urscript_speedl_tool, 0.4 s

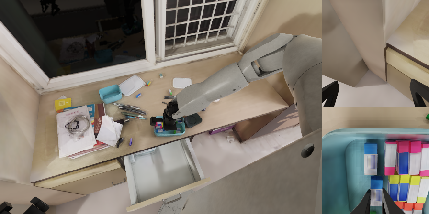R 38 838 393, -13 99 0, -6 0 100, 14. L -513 712 -9, -69 60 39, 57 12 82, 89. Base. Head -57 57. Camera 866, 0 84 54, 100 0 0

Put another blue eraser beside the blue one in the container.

speedl(in_tool([0.020, 0.001, 0.005, 0.00, 0.01, -0.01]), a=5) # right
rq_move(231) # right
speedl(in_tool([0.000, 0.000, 0.000, 0.00, 0.00, 0.00]), a=5) # left
rq_move(3) # left
set_base([0.000, 0.000, 0.000])
set_head([0.00, 0.00])
